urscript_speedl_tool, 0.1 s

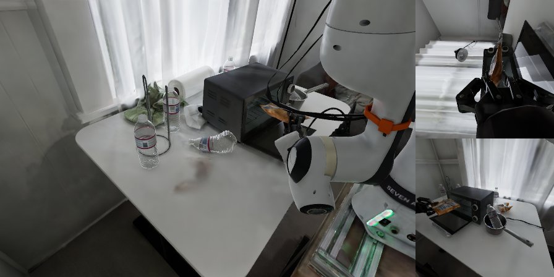R 305 370 581, 12 -4 99, 2 100 4, 40. Camera 530, 4 63 77, 100 -7 0

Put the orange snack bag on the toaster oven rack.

speedl(in_tool([0.016, 0.007, 0.024, 0.00, 0.00, 0.00]), a=5)
rq_move(140)
